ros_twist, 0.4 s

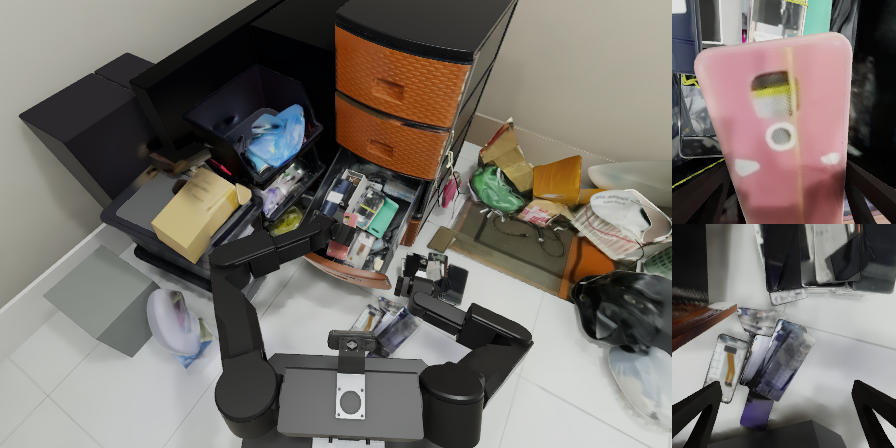R 401 -232 299, 30 -8 -95, -26 -97 0, 94. L 574 28 400, 39 -31 -87, -46 -88 11, 80. Camera -103 17 1449, 57 3 -82, 4 -100 -1

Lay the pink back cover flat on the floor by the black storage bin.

right_twist: {linear: {x: 0.000, y: 0.000, z: 0.000}, angular: {x: 0.00, y: 0.00, z: 0.00}}
right_gripper: {position: 0.094}
left_twist: {linear: {x: -0.082, y: 0.093, z: -0.008}, angular: {x: -0.06, y: 0.01, z: 0.08}}
left_gripper: {position: 0.060}
